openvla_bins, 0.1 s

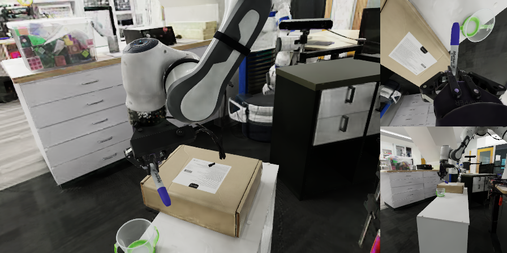R -103 116 695, -2 80 60, -91 24 -35, 18. Camera 561, -7 -90 -44

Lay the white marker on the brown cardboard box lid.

135 124 135 123 129 126 1
